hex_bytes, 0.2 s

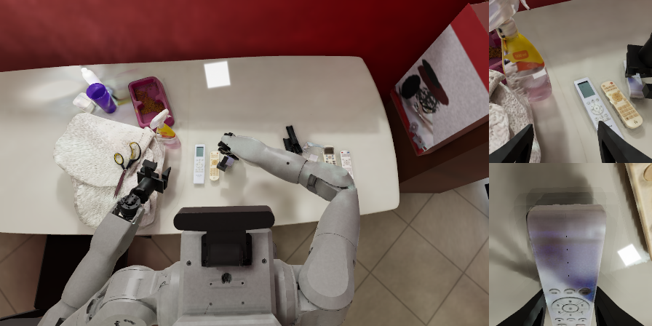R -35 1279 475, 8 98 16, -89 -1 46, 40. L -301 1072 336, 30 50 81, 94 0 -35, 55. Camera 1302, 1 95 31, 100 -1 0

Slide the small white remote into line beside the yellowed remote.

7DC80C7917F7802802FFF800800800800800800619
